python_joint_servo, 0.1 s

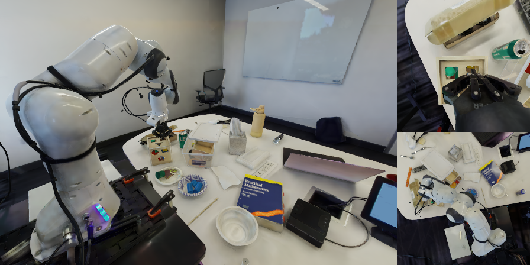R joints 16 57 29 -87 147 211 -7, 471 357 129, 11 23 -97, 89 -46 -1, 0. Camera 0 -485 631, 62 65 -44, 72 -70 -2
arm.servo_j([0.275, 0.999, 0.500, -1.523, 2.571, 3.687, -0.119])
arm.gripper.move(0.000)

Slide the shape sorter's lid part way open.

arm.servo_j([0.263, 0.951, 0.488, -1.607, 2.573, 3.639, -0.102])
